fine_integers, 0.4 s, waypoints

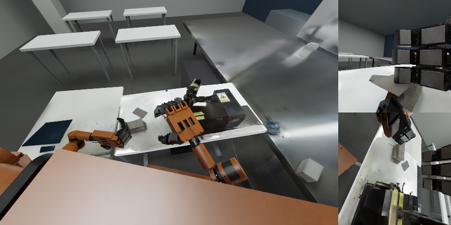R 357 109 220, -7 40 -91, -99 9 11, 85, tips -130 -40 142, -189 -138 129, -166 -168 126, -140 -193 114. L 412 390 69, 97 11 -21, 23 -65 73, 9, tips -136 68 120, -108 80 113, -82 102 111, -59 127 101. Base. Head 11 51. Camera 84 11 739, 59 13 -79, 19 -98 -2
35701,10948,22030,-19146,21390,5216,8542,-13025,-3972,14179,-18879,-13752,12898,-16581,-16777,12640,-14000,-19312,11358,41167,39009,6872,19039,9850,16276,857,-13631,6779,12017,-10801,7994,11258,-8171,10234,11052,-5929,12695,10133,0,0,0,2005,8979

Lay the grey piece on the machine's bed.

35677,10854,22087,-19140,21404,5175,8466,-13021,-3951,14193,-18926,-13786,12887,-16589,-16785,12646,-14008,-19320,11364,41756,39124,7072,19039,9850,16276,0,-13853,7012,11678,-9839,6865,10003,-6830,8663,9775,-4689,11138,8889,-1,0,0,1984,8955
